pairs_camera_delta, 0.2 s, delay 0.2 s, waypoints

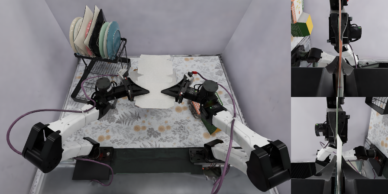R 85 -26 671, -90 -34 26, 4 53 84, 4. L 5 -27 673, 95 -27 14, -2 -53 -85, 2. Camera 849, -2 -52 -86

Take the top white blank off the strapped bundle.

R: position x=-4 y=-4 z=-6 rotation rx=+0.6 ry=-0.4 rz=-0.2 grip=-4 | L: position x=+0 y=-2 z=-2 rotation rx=+0.4 ry=+0.9 rz=-0.2 grip=-2
